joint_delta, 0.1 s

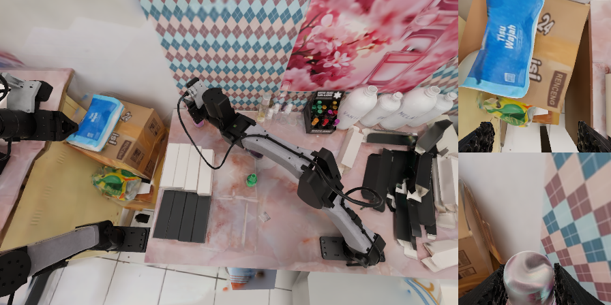R joints 51 148 132 1 4 0, 467 162 174, 66 70 -27, 73 -68 2, 34. L joints 12 77 99 -85 6 11, 274 441 301, 46 0 -89, -1 -100 0, 59. Camera 50 -2 712, 37 3 -93, 4 -100 -2

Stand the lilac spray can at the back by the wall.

R500503484535461493466 L500500500500500500501
